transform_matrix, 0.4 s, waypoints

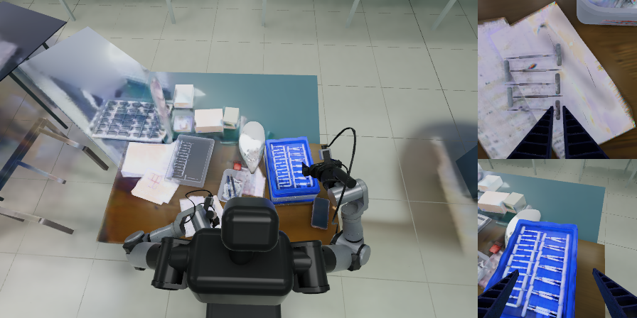R 442 -318 318, 79 22 -57, 26 -96 0, 103. L 241 165 24, 29 -4 -96, -15 -99 0, 15. Camera -108 -11 1381, 46 2 -89, 2 -100 -1
right matrix: 0.551 0.264 0.791 0.442 0.148 -0.965 0.219 -0.318 0.821 -0.003 -0.571 0.318; gripper: 0.103
left matrix: 0.944 -0.150 0.293 0.241 -0.143 -0.989 -0.044 0.165 0.296 0.000 -0.955 0.024; gripper: 0.015

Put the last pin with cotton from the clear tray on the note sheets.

left matrix: 0.942 -0.148 0.302 0.316 -0.141 -0.989 -0.046 0.211 0.306 0.001 -0.952 0.056
